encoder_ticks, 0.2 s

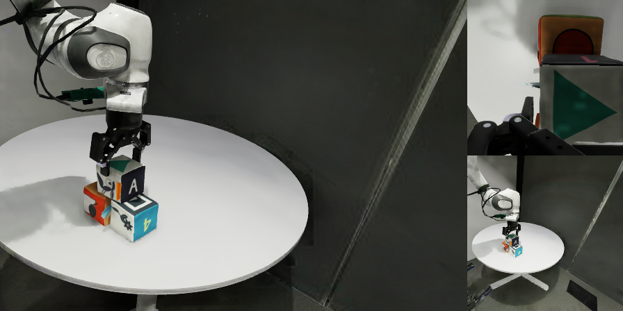R joints 27 21 -24 -127 14 146 84, 551 30 147, 0 1 -100, 100 2 0, 84. Camera 97 -468 534, 82 40 -42, 51 -83 20
2354,2284,1780,602,2207,3704,2999,84

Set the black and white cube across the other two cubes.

2371,2218,1757,609,2147,3632,3046,84
